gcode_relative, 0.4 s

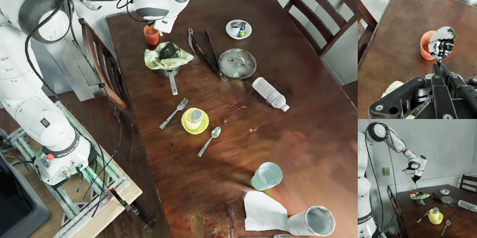R 600 139 247, 13 56 -82, 99 -14 7, 6. Camera 46 -565 1088, 31 31 -90, 72 -70 0

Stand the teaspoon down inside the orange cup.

G91 G1 X14.3 Y45.7 Z-2.9 A3.4 B0.3 C-2.4 S0.0
